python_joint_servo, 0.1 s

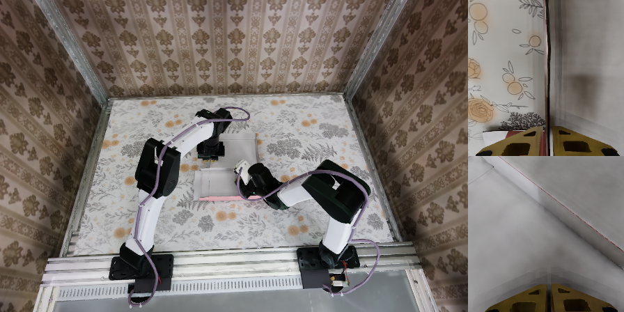R joints 43 104 33 32 1 -1, 300 -27 15, 57 52 -64, 68 -73 0, 0. L joints -32 131 109 -68 -5 -32, 380 83 46, 3 8 -100, -1 -100 -8, 1. Camera -146 25 935, 52 -3 -86, -5 -100 1
right.servo_j([0.755, 1.822, 0.582, 0.552, 0.009, -0.009])
right.gripper.move(0.000)
left.servo_j([-0.562, 2.281, 1.899, -1.192, -0.090, -0.557])
left.gripper.move(0.001)

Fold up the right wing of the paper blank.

right.servo_j([0.751, 1.827, 0.578, 0.464, 0.002, -0.008])
left.servo_j([-0.558, 2.302, 1.930, -1.220, -0.081, -0.564])
left.gripper.move(0.000)
